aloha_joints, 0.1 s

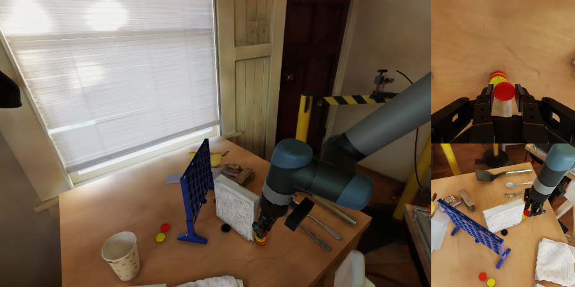R joints -182 -73 125 -152 -94 -163, 517 100 79, 19 -7 -98, 33 94 0, 29. Camera 424 532 591, 42 -78 -46, -89 -45 -6
[-3.179, -1.274, 2.174, -2.660, -1.632, -2.850, 0.34]

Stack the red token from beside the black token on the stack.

[-3.215, -1.297, 2.197, -2.677, -1.606, -2.993, 0.00]
